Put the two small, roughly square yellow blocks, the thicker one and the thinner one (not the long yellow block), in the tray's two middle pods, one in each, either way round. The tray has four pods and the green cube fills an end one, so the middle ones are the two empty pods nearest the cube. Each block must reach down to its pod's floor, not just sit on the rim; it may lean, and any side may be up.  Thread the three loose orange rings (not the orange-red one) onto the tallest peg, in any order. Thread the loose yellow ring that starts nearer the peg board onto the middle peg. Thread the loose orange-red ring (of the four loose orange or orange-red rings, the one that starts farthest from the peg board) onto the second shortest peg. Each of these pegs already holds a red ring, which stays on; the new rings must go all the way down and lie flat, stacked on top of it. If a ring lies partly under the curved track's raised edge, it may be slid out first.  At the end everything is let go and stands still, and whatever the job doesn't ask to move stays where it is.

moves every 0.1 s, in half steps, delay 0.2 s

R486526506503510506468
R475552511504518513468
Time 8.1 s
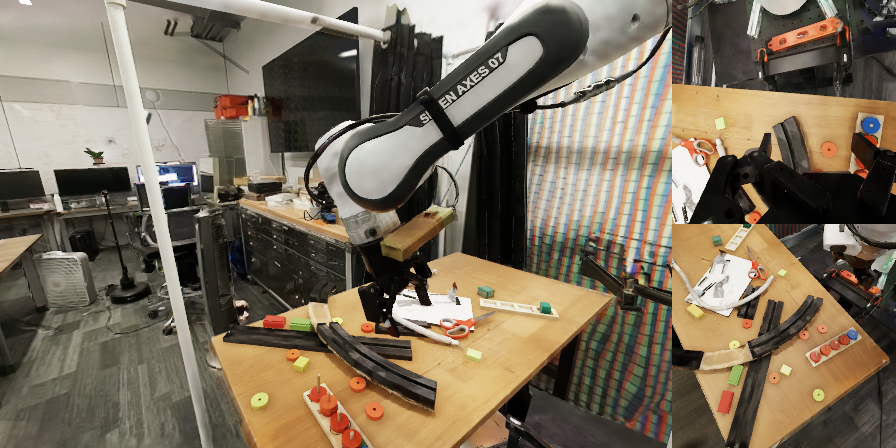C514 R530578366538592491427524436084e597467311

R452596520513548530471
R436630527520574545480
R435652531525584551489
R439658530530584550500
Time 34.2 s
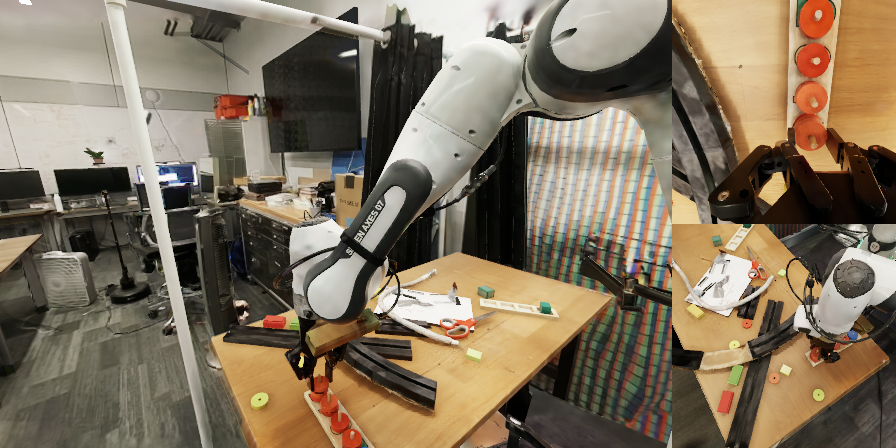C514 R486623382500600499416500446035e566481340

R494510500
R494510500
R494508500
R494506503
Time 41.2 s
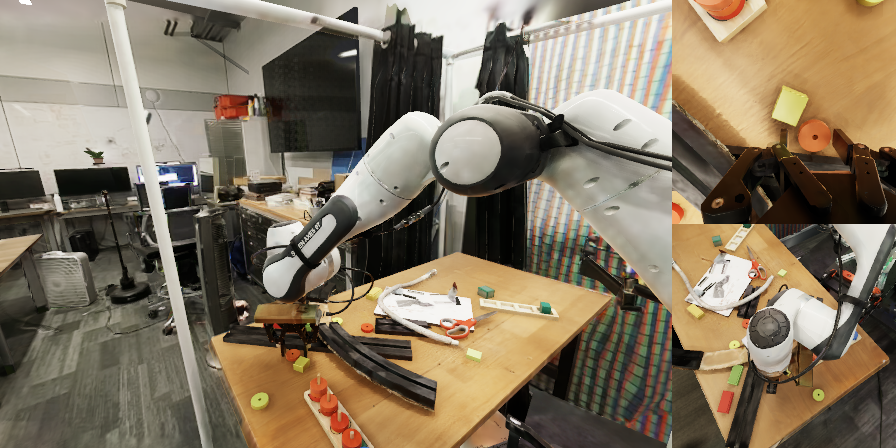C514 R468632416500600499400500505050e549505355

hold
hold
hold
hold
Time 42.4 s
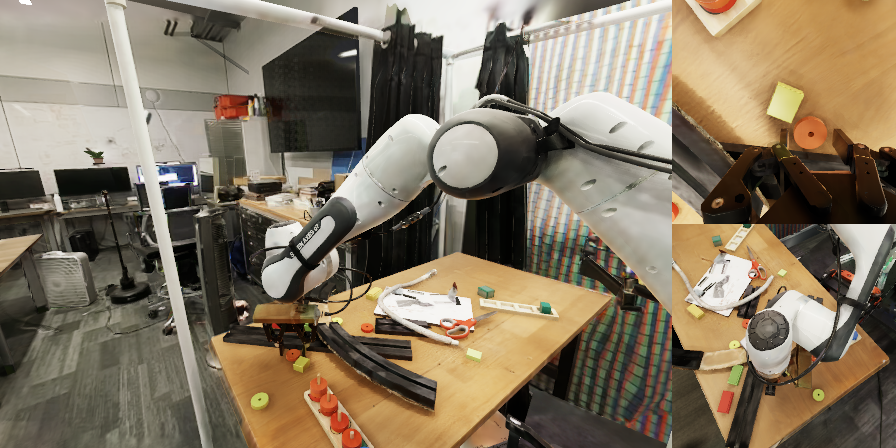C514 R467632417500600500400500505050e549506355

R503500497499502499460
R501500499500502500462
R501500499500502500464
R501500499500502500464
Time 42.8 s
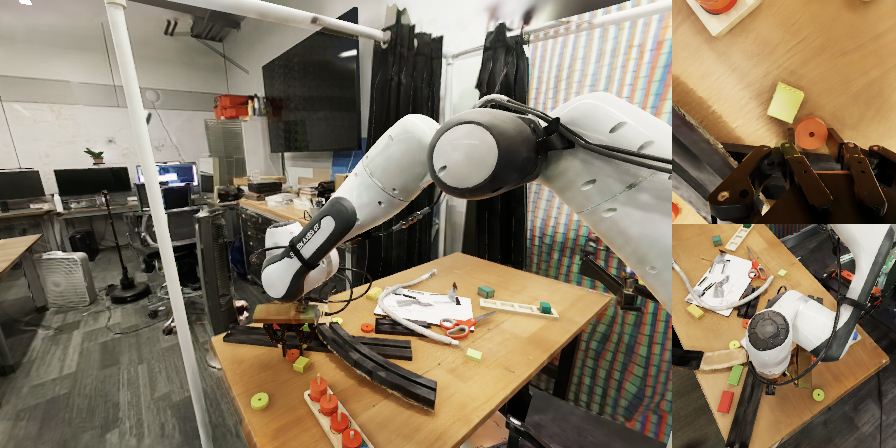C514 R467632417500600500400500505035e549506355

R501500499500502500464
hold
hold
hold
hold
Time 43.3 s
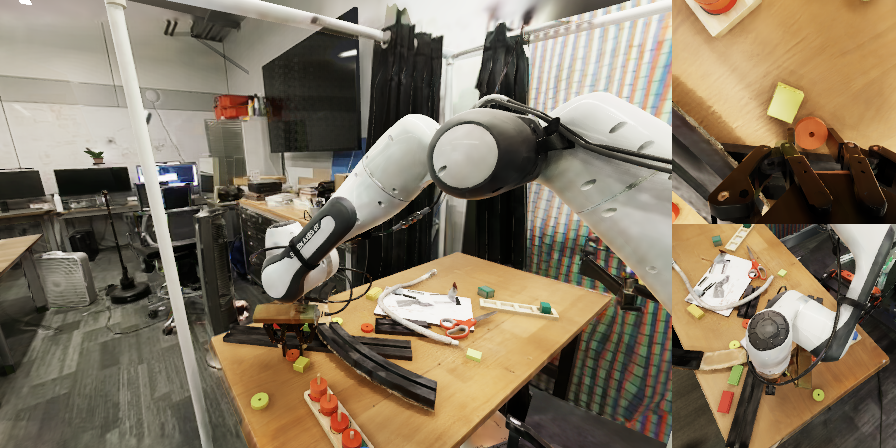C514 R467632417500600500400500505035e549506355

R501474499
R501450499
R504406496
R507370490
R521370462500488500490
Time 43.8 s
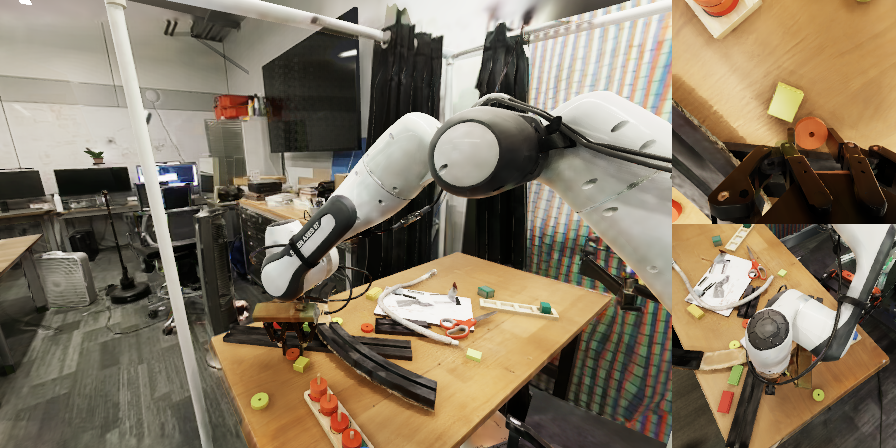C514 R467630417500600500400500506035e550505355

R537386432500476500490
R560428390499450499490
R580462362499428499490
R591484350499418501490
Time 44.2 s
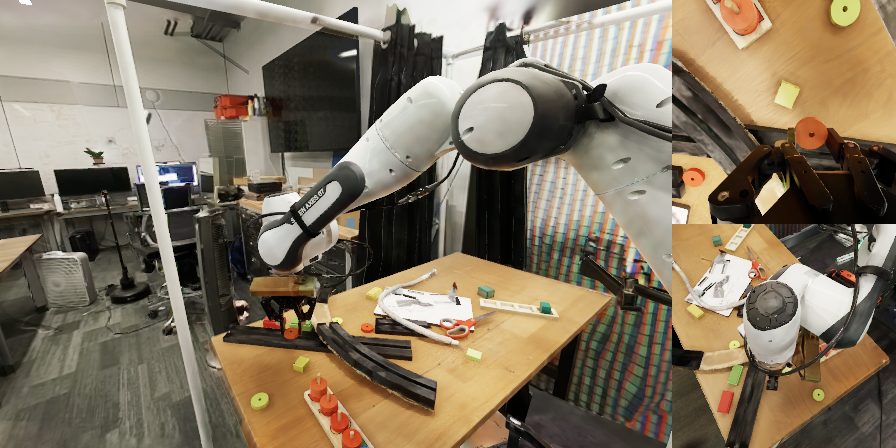C514 R468613414500600500400500501035e555495350

R594492353501418504490
R584500380503432506490
R574506404503446506490
R551510441503464508490
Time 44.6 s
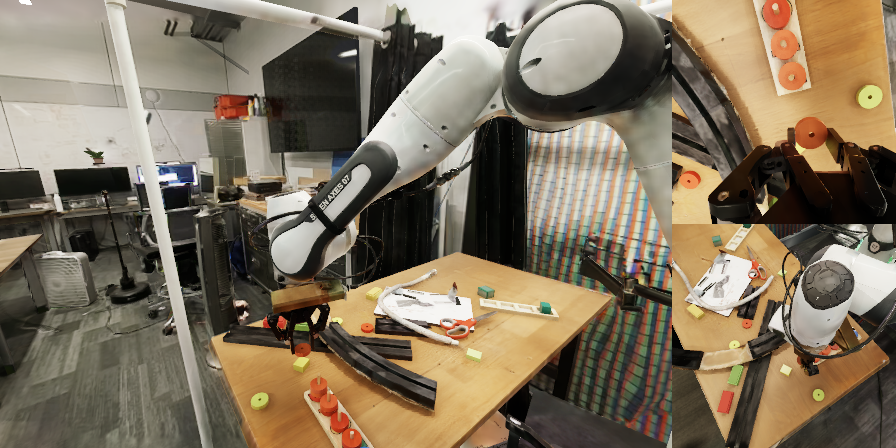C514 R478612393503600498406503466035e563484342

R533512468503476508490
R517506489503486508490
R507500499504490507490
R500492503504490507490
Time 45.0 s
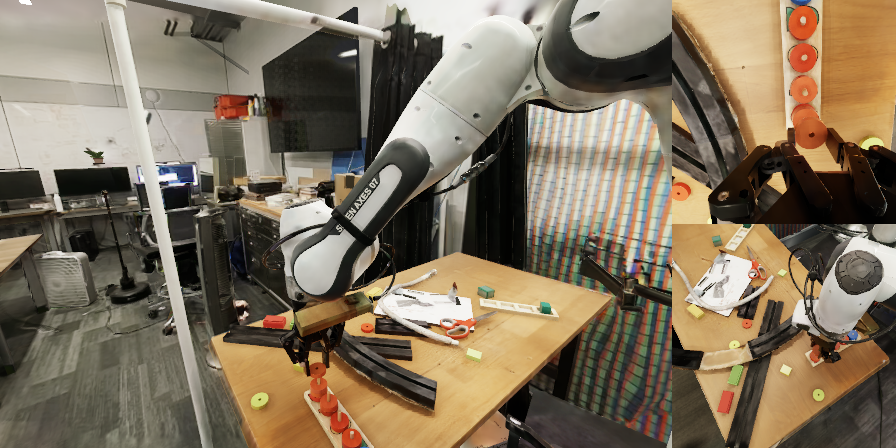C514 R485615382503600498412502452035e567480337

R496490504504492507490
R496488504503492508490
R496488504503492508490
R499490501503494506490
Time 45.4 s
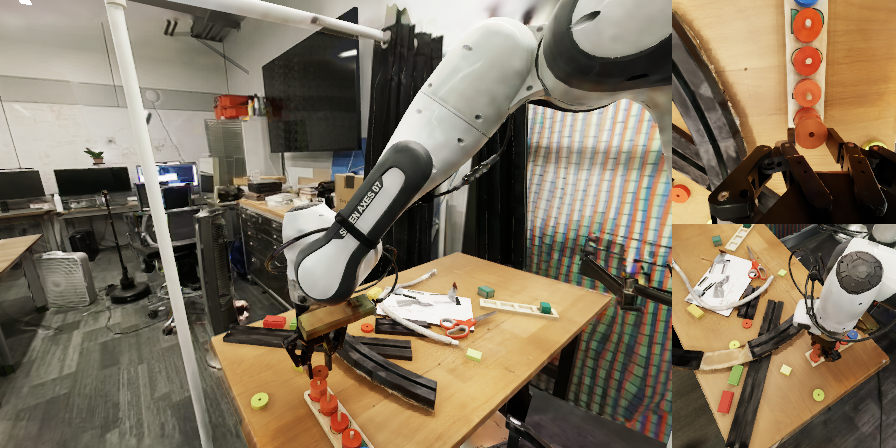C514 R486616382503600499413502451035e568479337

R501492499
R501496499
hold
hold
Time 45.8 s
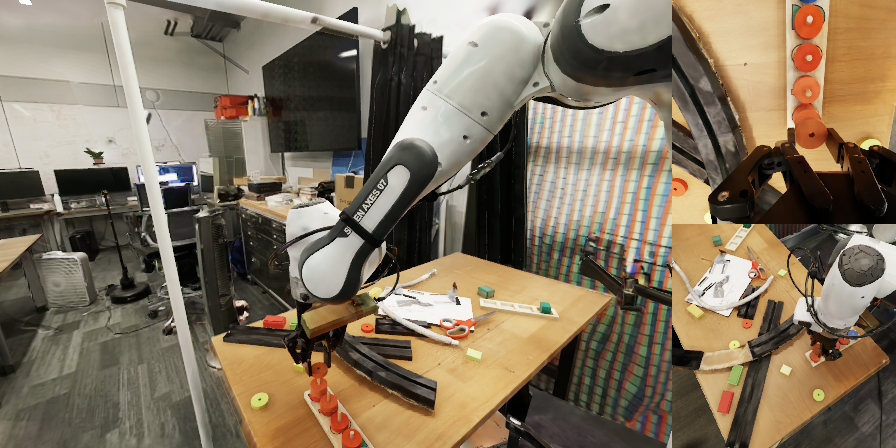C514 R486614383500600500414501448035e569479337

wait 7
R497502503
R496502501
R496504501
R496506501
R496506501
R496508501
R494508503
R494508503
R494508503
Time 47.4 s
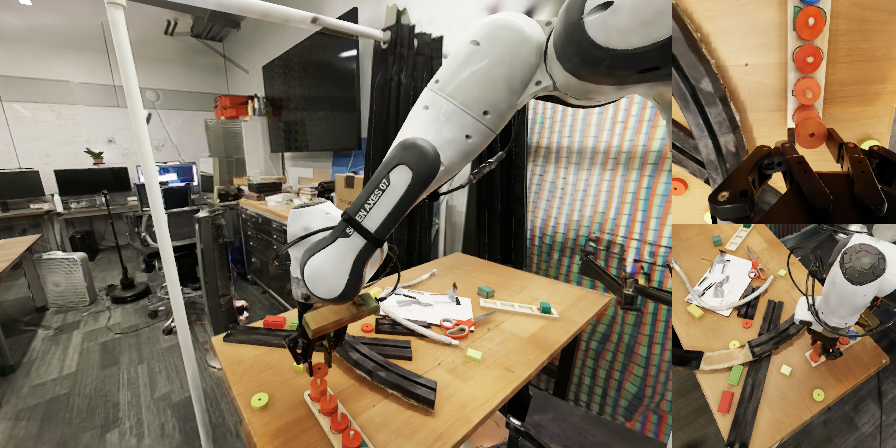C514 R486614382500600500415501448035e569478336

R494508503
R494508503
R494508503
R494508503
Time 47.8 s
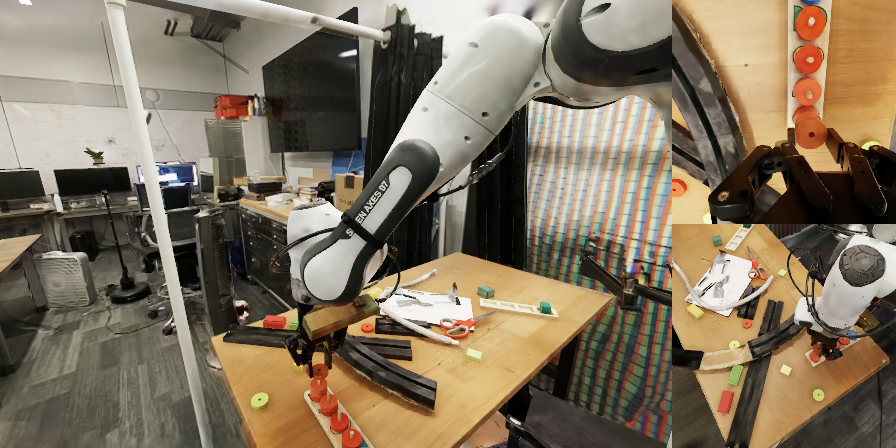C514 R486615382501600500415501448035e569479337

R496510504
R496512504
R496514504
R496526504
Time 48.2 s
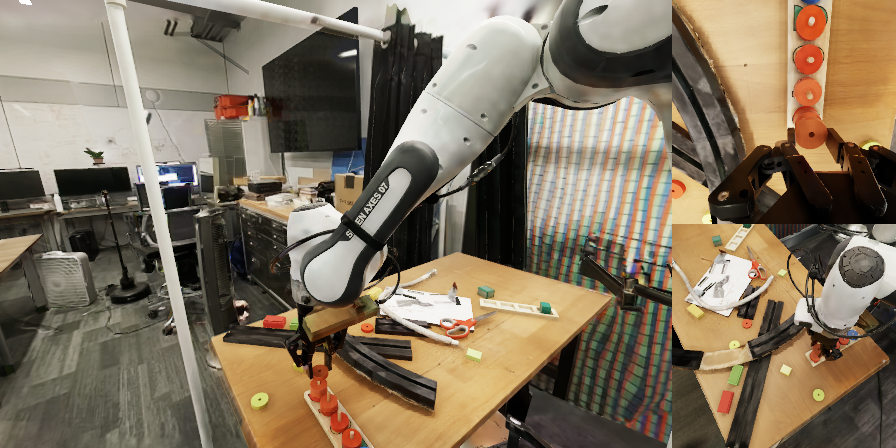C514 R486616382500600500415501448035e569479337

R497538503
R497538503
R497530503
R496516504
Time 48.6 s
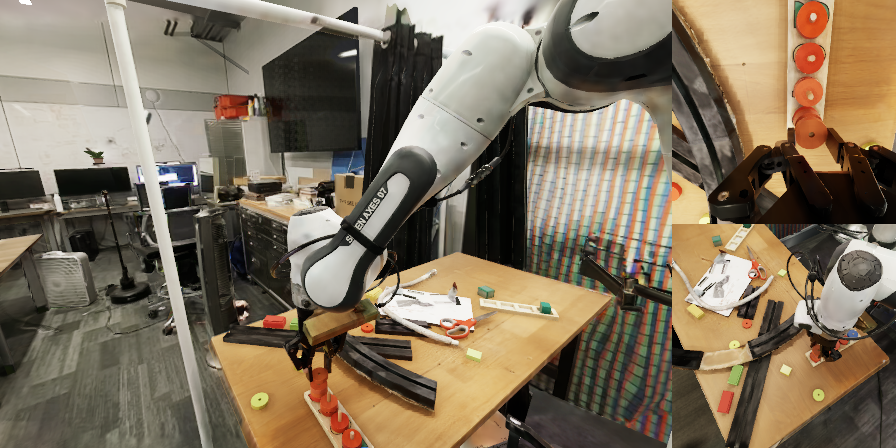C514 R486618382500600500415500447035e568480338

R496508504
R494502506
R494502506
R494502506
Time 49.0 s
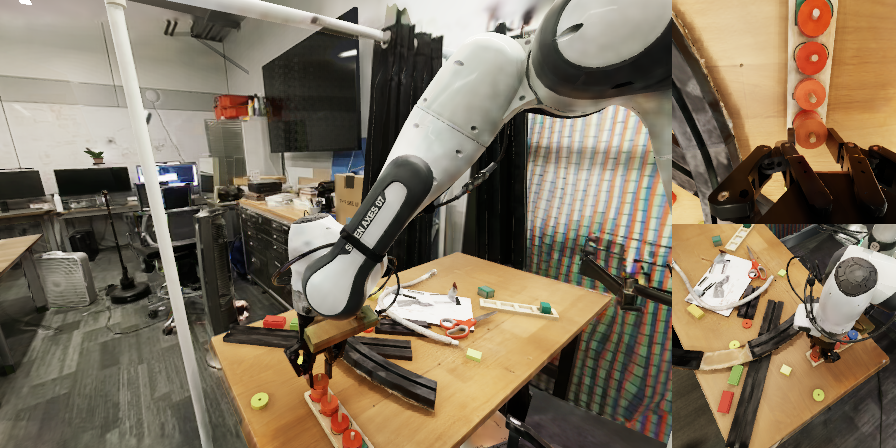C514 R486621382500600500415500447035e566481339

R496502504
R496502504
R496502501
R497502500
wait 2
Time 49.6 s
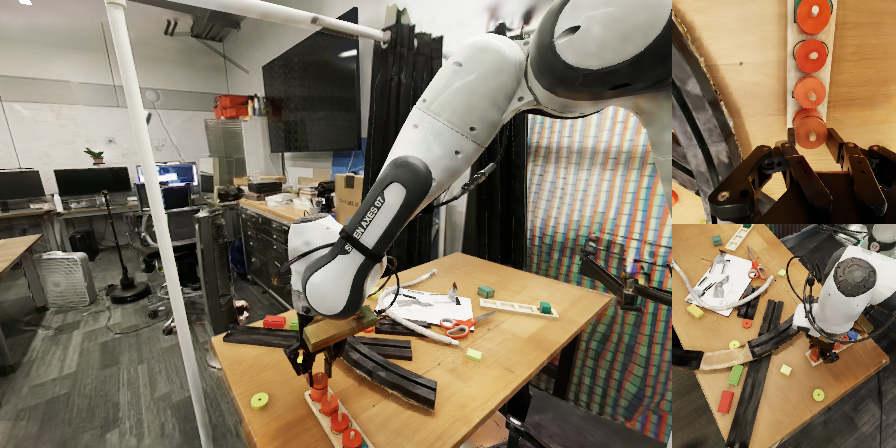C514 R486621383500600500414500448035e566481339

hold
hold
R500500500500500500516
R500498500500500500516
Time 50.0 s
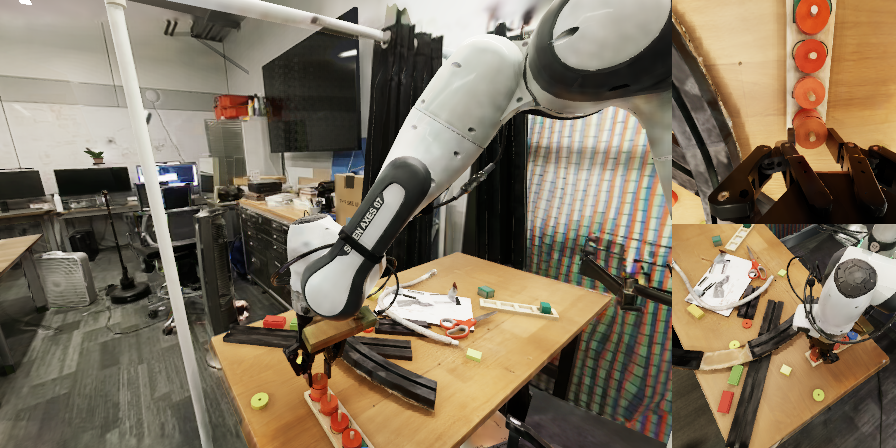C514 R486621383500600500414501448035e566481339

R503472506500500500516
R507446513500500500510
R528434545499490499500
R552426575497480497500
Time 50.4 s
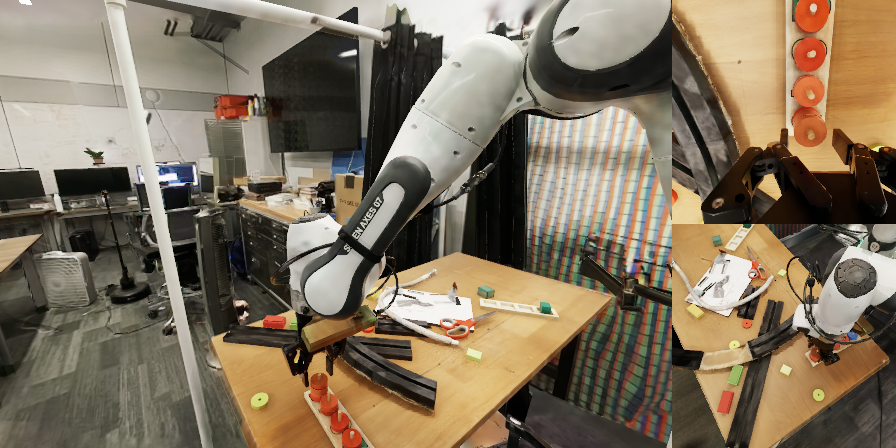C514 R485620383500600501414500448050e566481339

R579442610496460496500
R594462632494446497500
R599480642493434496500
R597490640492428497500
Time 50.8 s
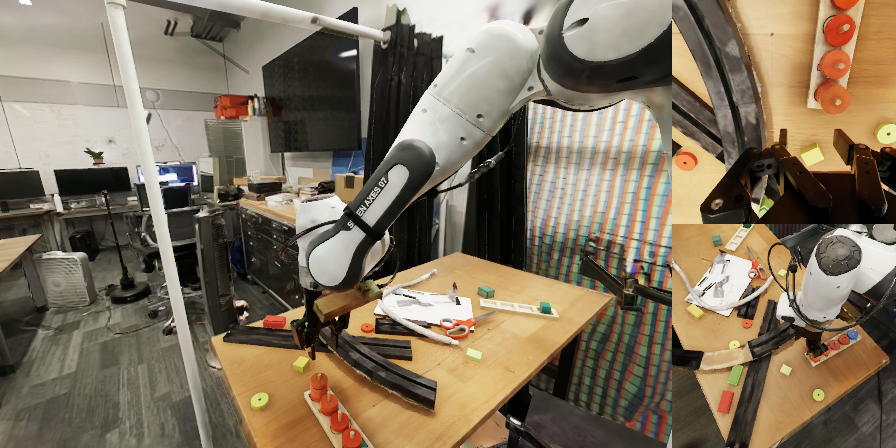C514 R490612397500600503420502440051e571479340

R587496639492424497500
R579500639490424499500
R573508636490430499500
R568514633490438499500
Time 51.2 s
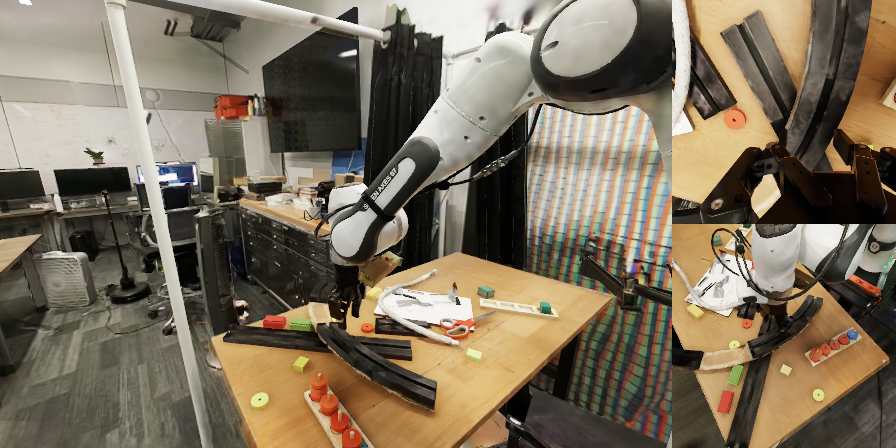C514 R505610421501600504445504416051e576481347

R548536602490456501500
R531556574490470501500
R511560537490482501500
R499552513493486501500
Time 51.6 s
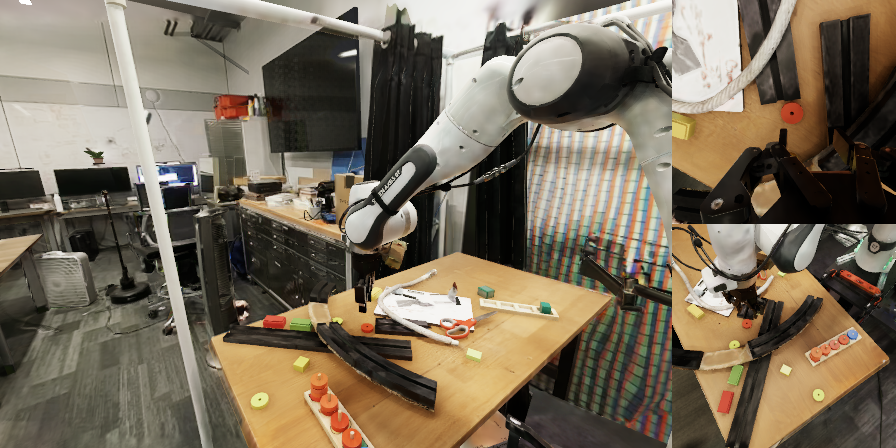C514 R517613441501600503469504405051e578486357

R493530504494490503500
R493510504497492503500
R493498504499492504500
R494494503499494504500
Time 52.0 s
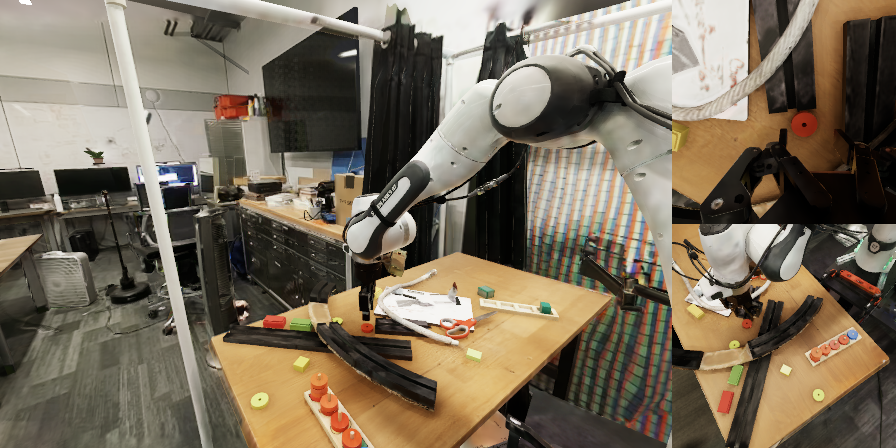C514 R518621444502600500473501404051e577491363

R496494501499494504500
R496494499497494503500
R496496499497494503500
R497496497
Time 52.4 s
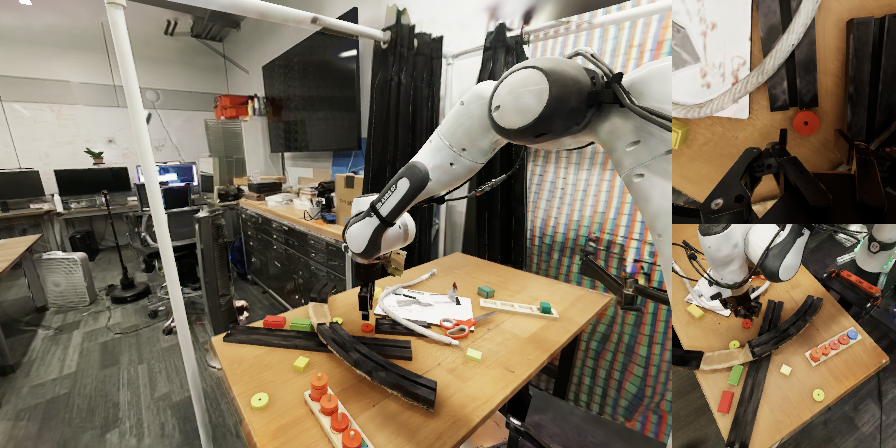C514 R518621444501600501474501403051e577491363

hold
hold
hold
hold
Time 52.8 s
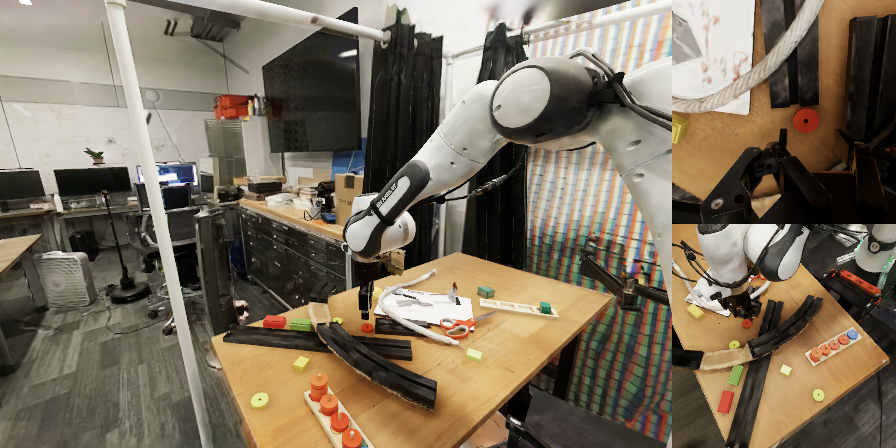C514 R518621445500600500476500403051e577491363

hold
hold
hold
hold
hold
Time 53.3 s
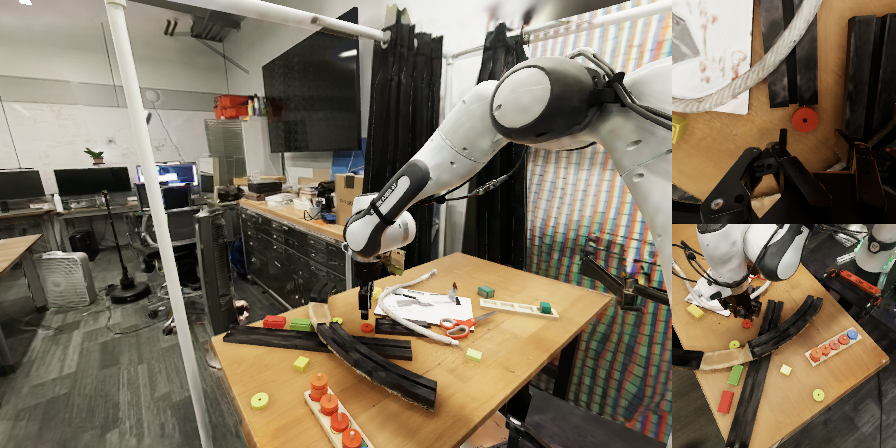C514 R517621444500600500476500403051e577491363

hold
hold
R501522501
R501546501
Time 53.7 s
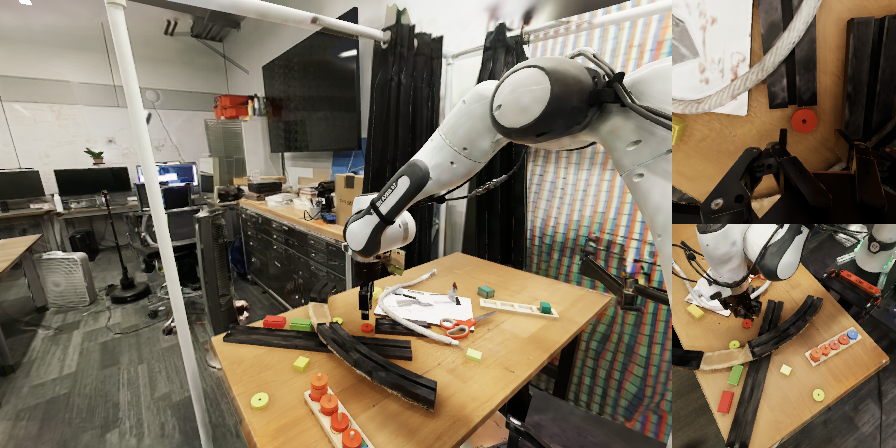C514 R518621444500600499476499403051e577491364

R501560504
R499566507
R497556514
R497544517507502501500
R497526517507500501500
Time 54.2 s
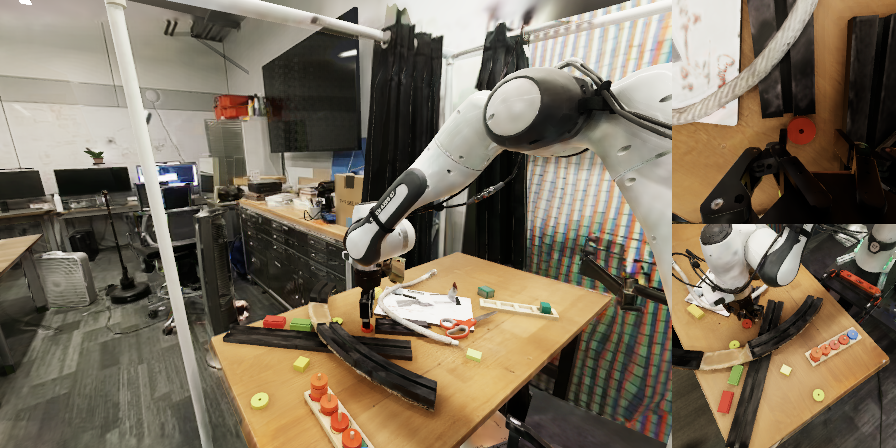C514 R518627442501600496476497403051e576494366

R497514517508500500500
R497506517508500500500
R497504517508500500500
R499506516508500500500
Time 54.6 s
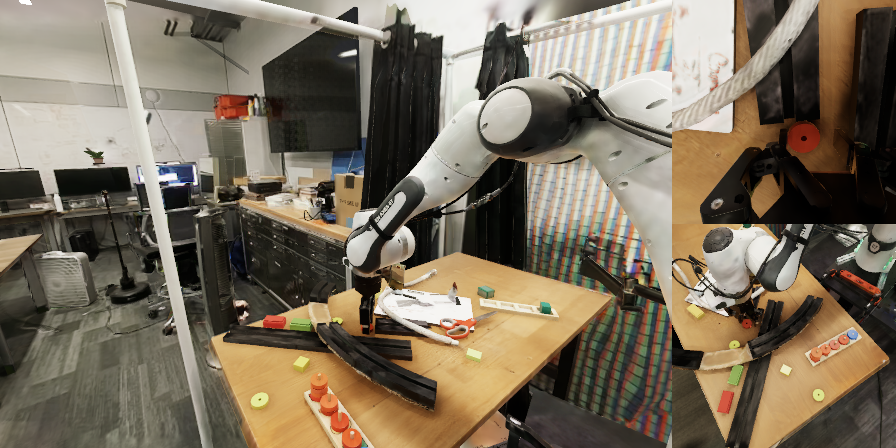C514 R518631442500600496476496403051e575496368

R499506513508500500500
R500508511507500499500
R500506506
hold
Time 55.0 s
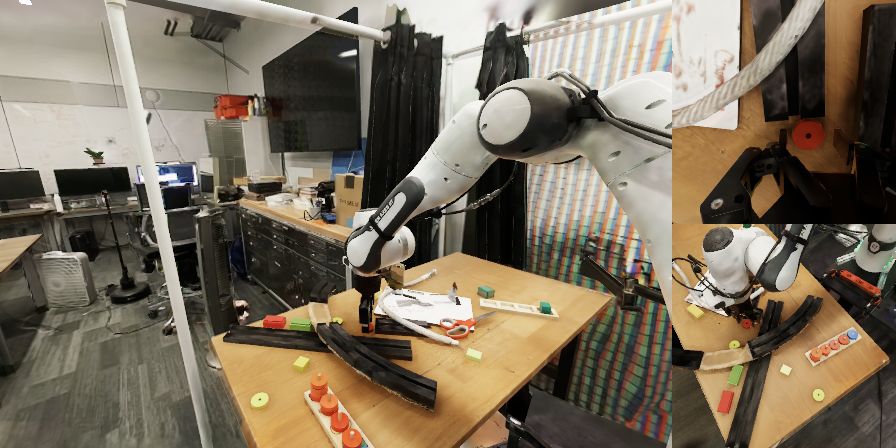C514 R518631444500600498476498403051e575496368

hold
hold
hold
hold
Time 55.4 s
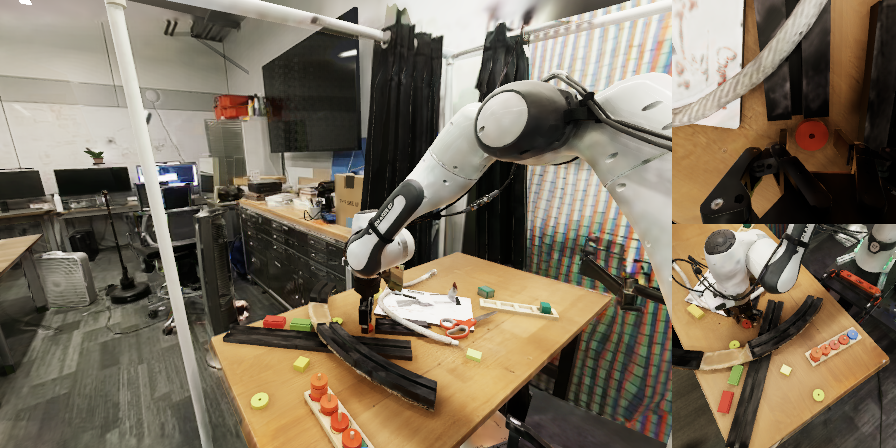C514 R518632445500600500476500403051e575497368

hold
hold
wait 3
R503498497500500500460
R503498497500500500460
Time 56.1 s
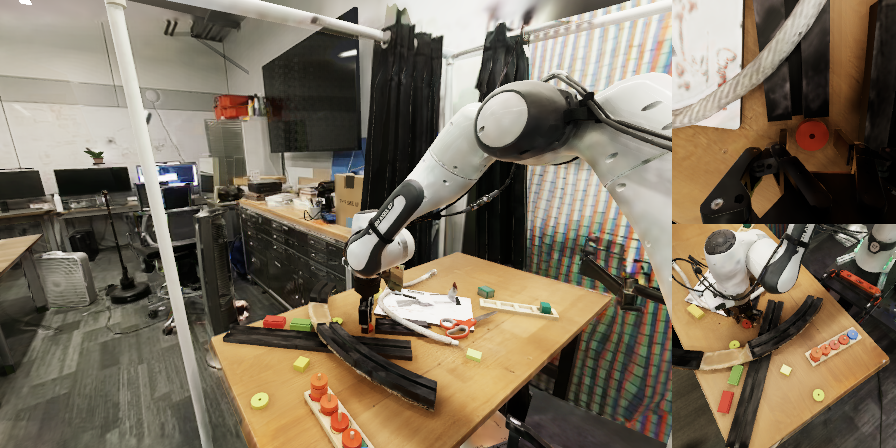C514 R518632445501600500476500403051e575497368

R503498497500500500460
R503498497500500500461
R501498496500500500464
R503498497500500500464
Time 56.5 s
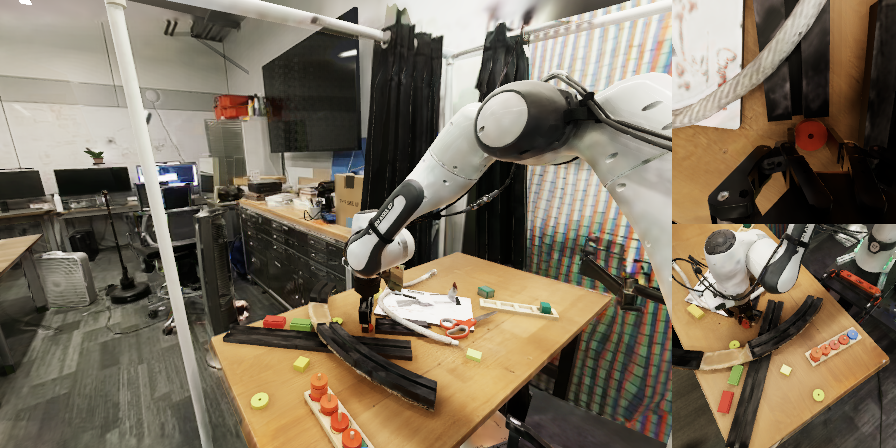C514 R518632445501600500476500403036e575497368

R503498497500500500464
hold
hold
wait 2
R500472500
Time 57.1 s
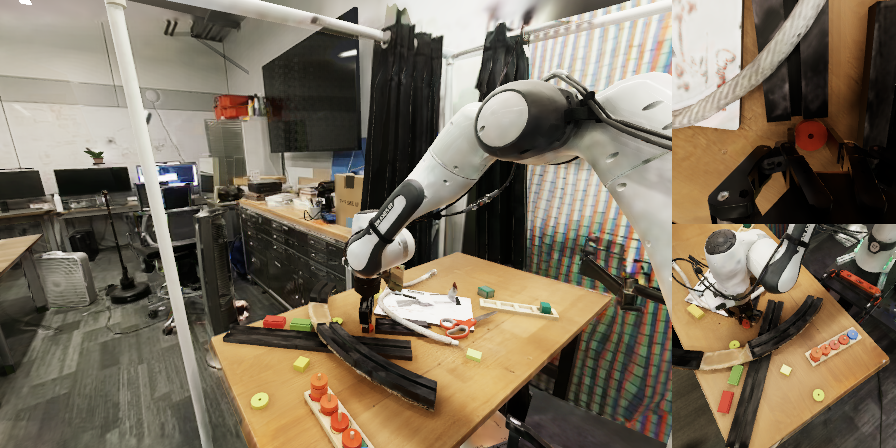C514 R518632444501600500476500403036e575496367

R499444501
R499402493
R499372482
R494380438494506500490
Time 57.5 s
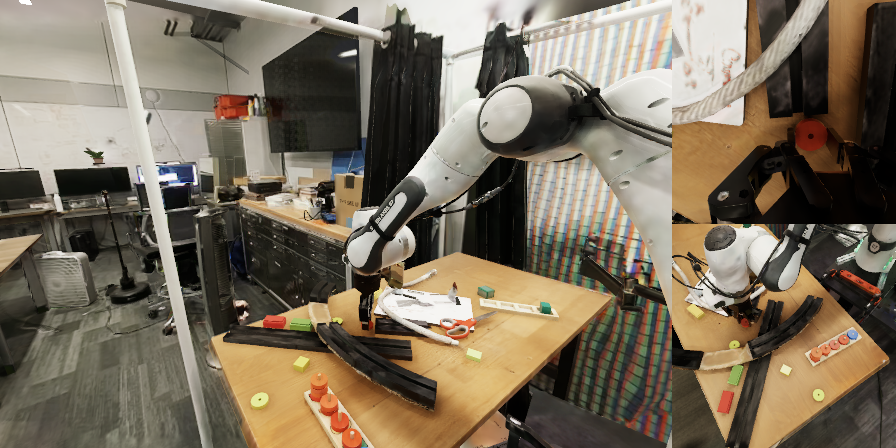C514 R518628445500600501476501403036e575494366

R488400400493514501490
R482442354492524500490
R479472326492532500490
R476490312493542499490
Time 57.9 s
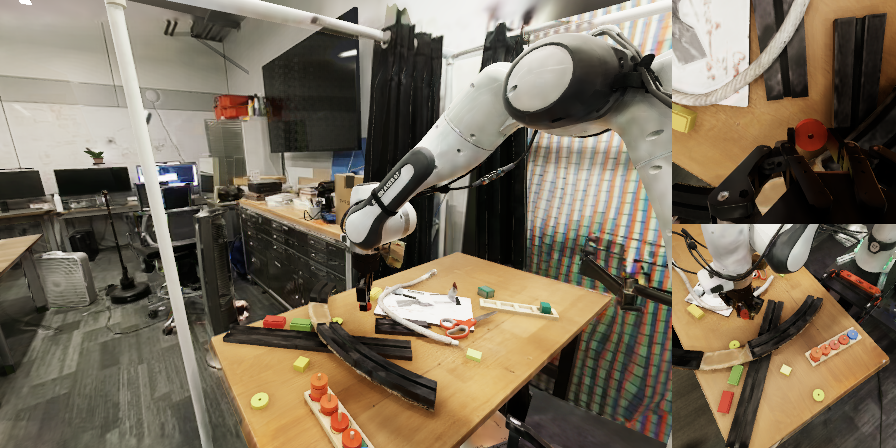C514 R516612440500600503472503404036e578485357

R472494310496548501490
R474494315497554503490
R475492319499556504490
R475490322500558503490
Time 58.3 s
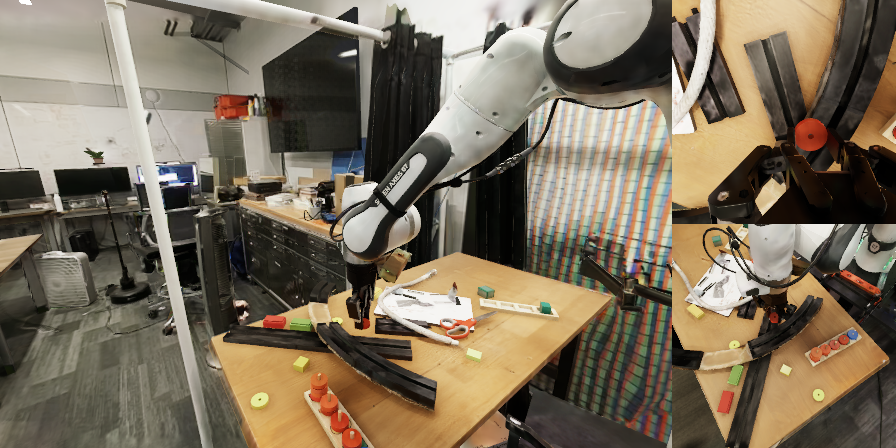C514 R511611414502600500453501412036e579478344

R475488325500558503490
R472488325500554503490
R471488326499550504490
R474500340499542504490
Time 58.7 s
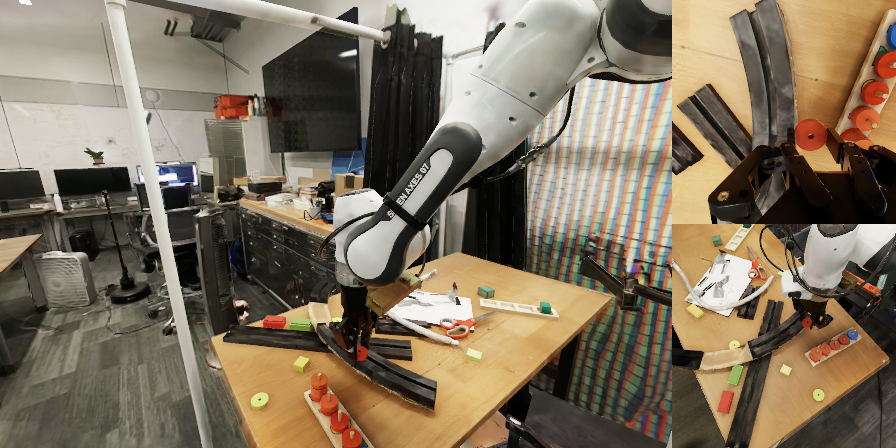C514 R507611387502600500430502429036e581472332

R475512353500536503490
R480540392500524503490
R485562428499514501490
R489564466499508501490
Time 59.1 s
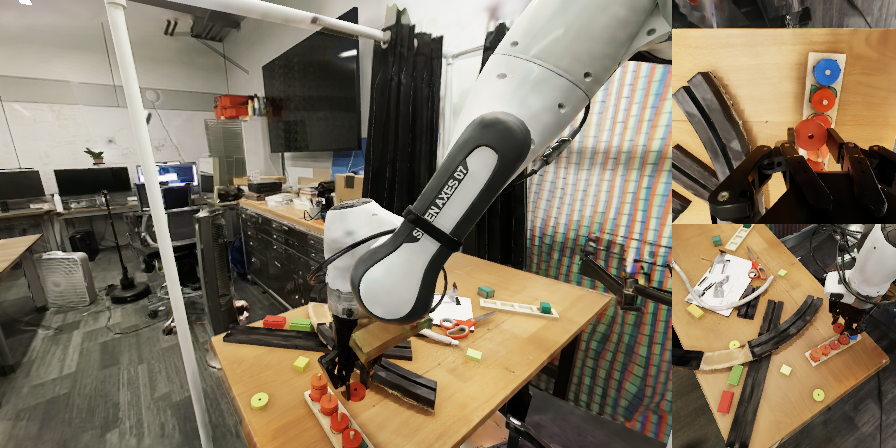C514 R504612362501600501417501445036e583470323

R486560489
R483542497
R482524501
R480512503
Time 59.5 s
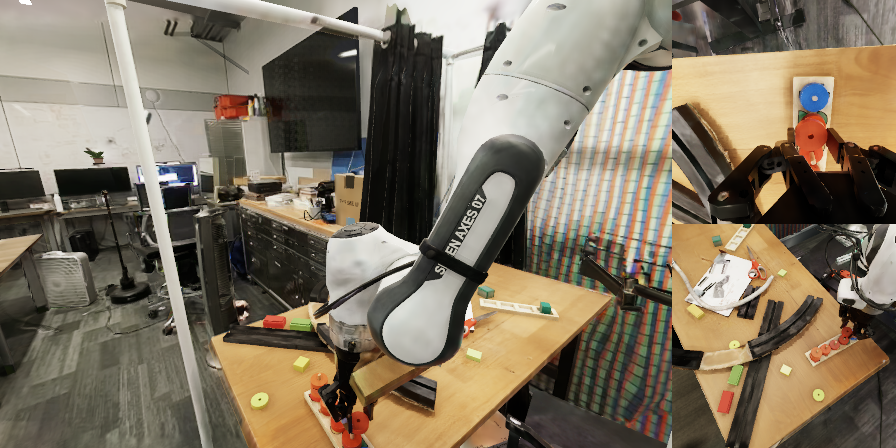C514 R504620355501600501414501448036e580471324

R479506504
R479504504
R479504504
R480504503
R484506501
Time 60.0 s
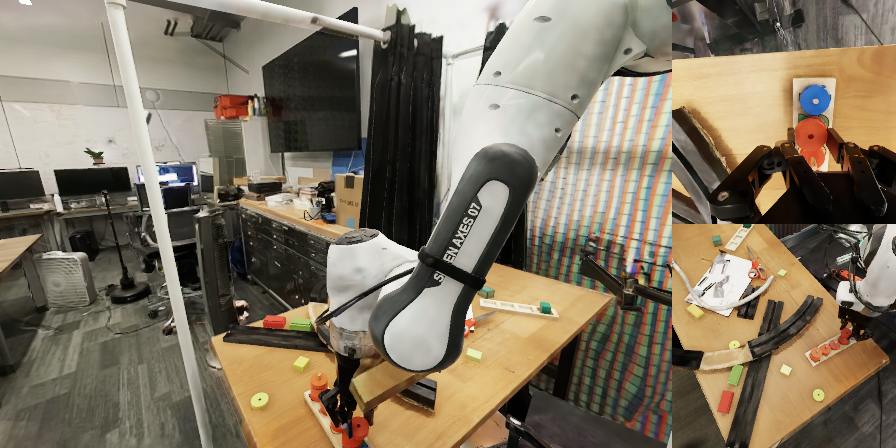C514 R504621355500600501414501449036e578472326

R490504501
R496504499
hold
hold
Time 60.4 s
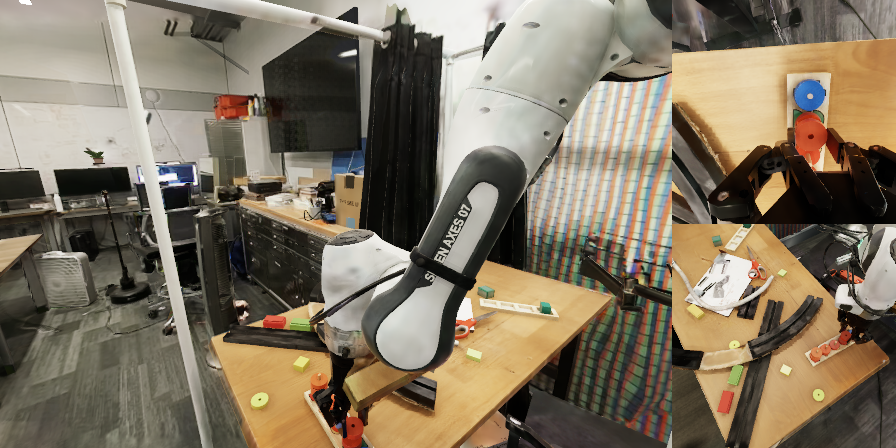C514 R502622356500600500414500449036e577473327

R503496500
R504496501
R504496501
R504496501
R504496499
R504496499
R504496499
R503498500
R501500501
hold
R499502501
R500504500
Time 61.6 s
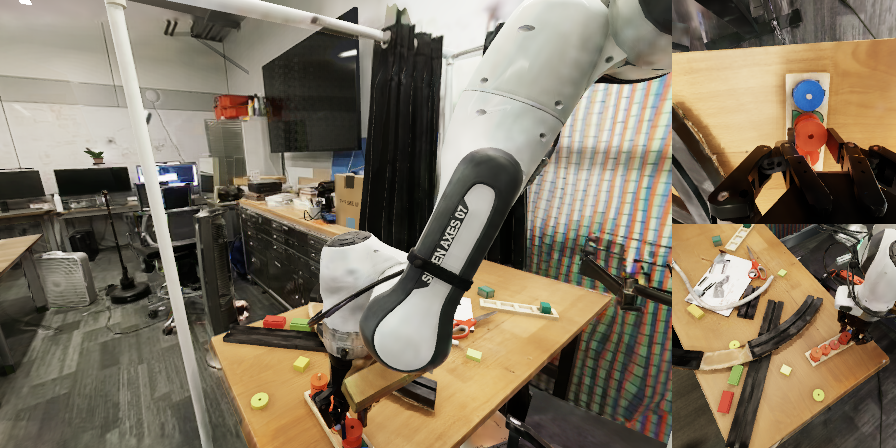C514 R502623356500600500414500449036e576473328

R500504500
R500506500
R500508500
R499510499
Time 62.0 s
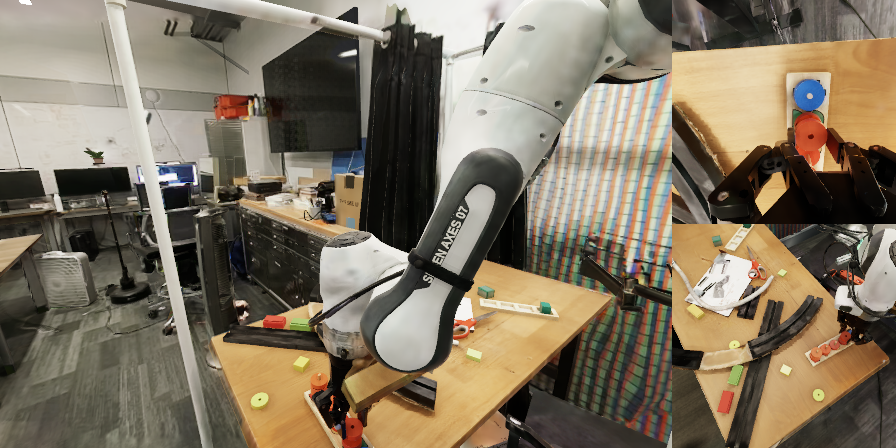C514 R502623356500600500414501449036e576473328

R499510499
R499514499
R499518499
R499520499
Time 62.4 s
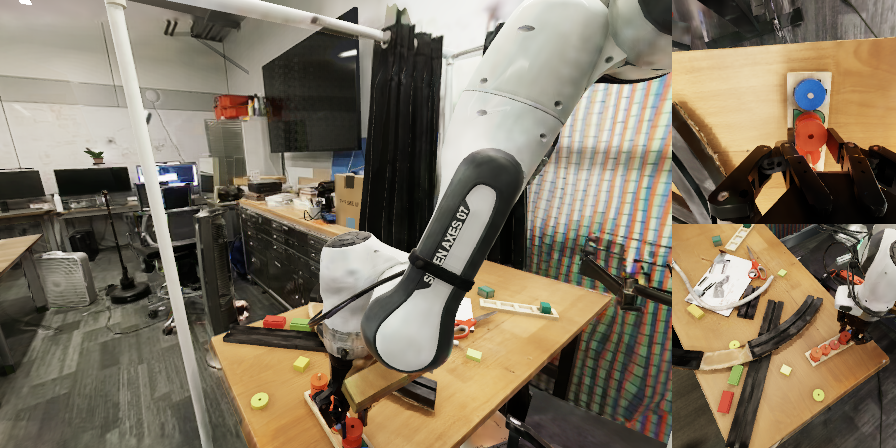C514 R502623356501600501414501449036e576473328

R497524497
R494520497
R494520497
R494520497
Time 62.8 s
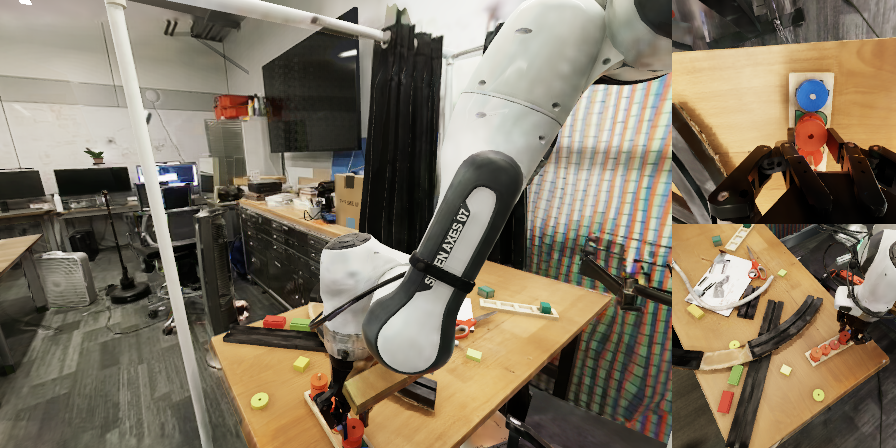C514 R502623356501600501414502449036e576473328

R494520497
R494520497
R494520497
R494518497
R494518497
R494518497
R494518497
R494518497
R494518497
R494518497
R494500497
R496482496
R496478496
R496474496
R497474497
R500478497
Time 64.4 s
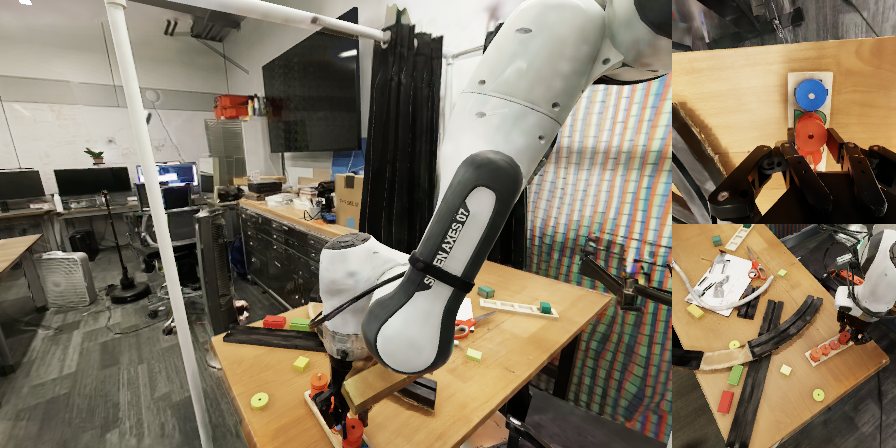C514 R502623356501600501414501450036e576473328

R503484497
R504488496
R504490496
R504492496
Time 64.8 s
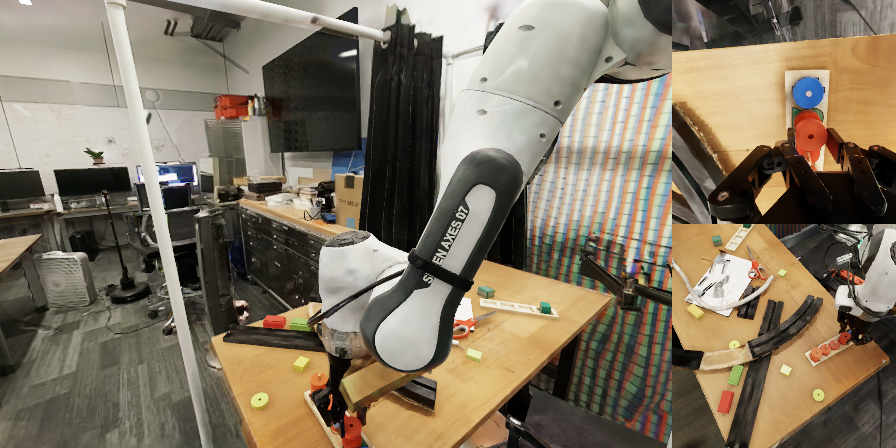C514 R501622356500600501413501450036e576473328

R504494496
R504496496
R504496496
R504496496
R504496496
R504496496
R504496496
R504496496
R504496499
R504496501
R504496501
R504496501
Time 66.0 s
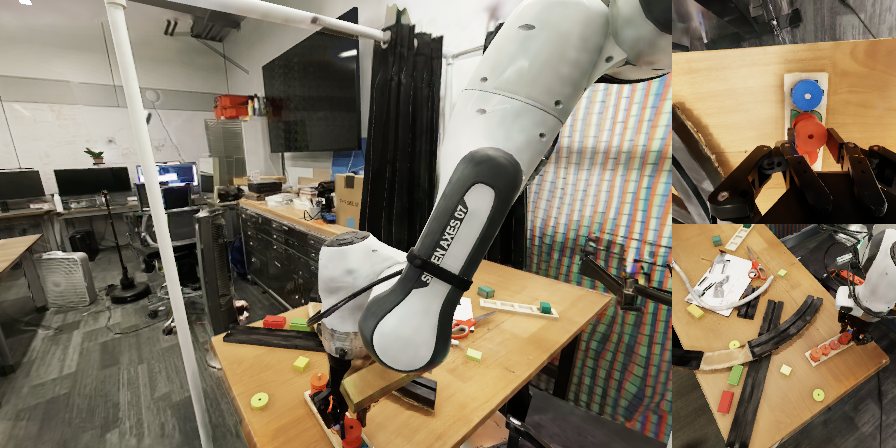C514 R501622355500600500414500449036e576473328

R503496500
R503496500
R503496500
hold
hold
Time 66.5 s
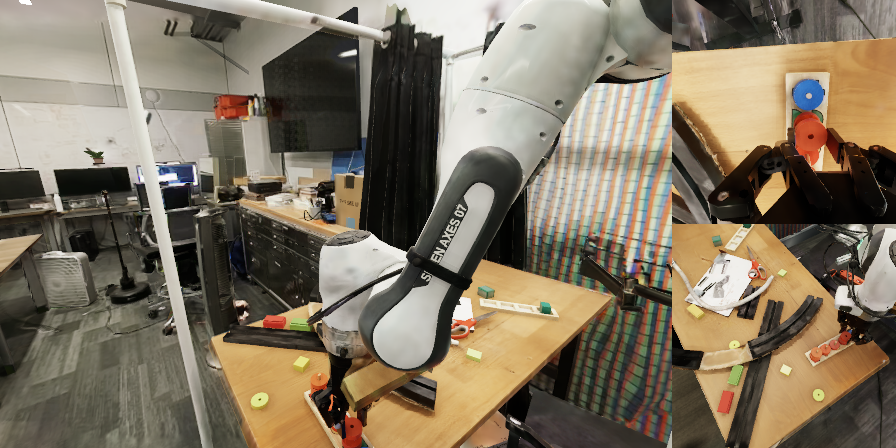C514 R502622356500600500414500449036e576473328

hold
hold
hold
hold
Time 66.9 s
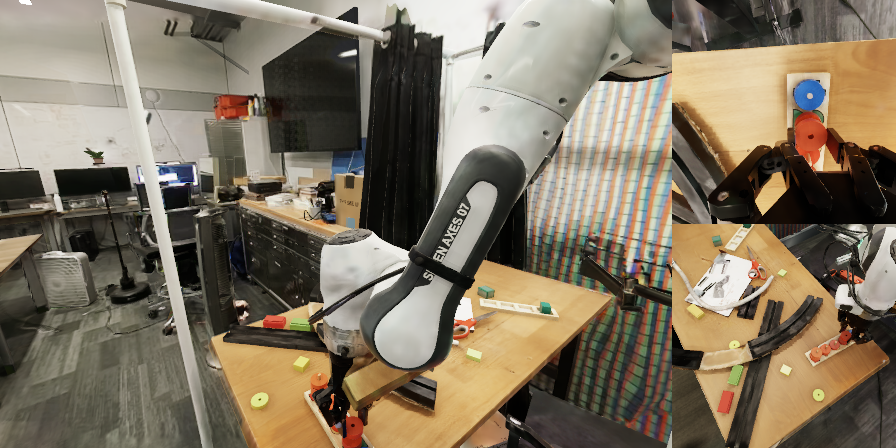C514 R502622356501600500414501449036e577473327

R497502500
hold
R497504500
R497506500
R497506500
R497508500
R497510500
R497510500
R497512500
R496514501
R496514501
R496516501
R494520503
R494522503
R494524503
R493526504
R492522506
R490520507
